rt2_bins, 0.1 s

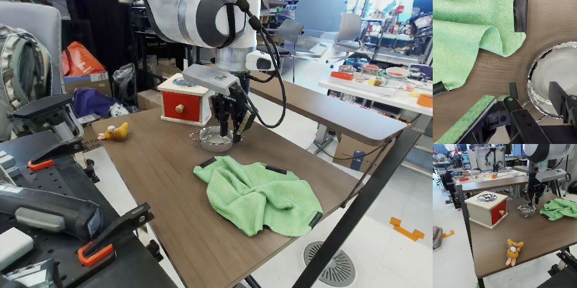R 658 -5 47, -1 -3 -100, -3 100 -3, 42. Camera 263 -374 355, 58 62 -53, 74 -67 4

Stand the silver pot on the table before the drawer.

0 128 128 125 128 128 128 135
